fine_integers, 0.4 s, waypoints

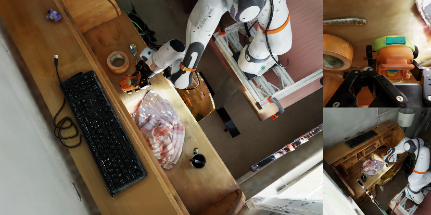R 617 -175 90, 58 -15 -80, 26 97 0, 65. Camera 759 337 1335, -15 -25 -96, -88 47 1
61719,-17501,8967,3263,24772,-1079,6479

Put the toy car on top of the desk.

61940,-22827,25917,3640,24754,-1185,2449
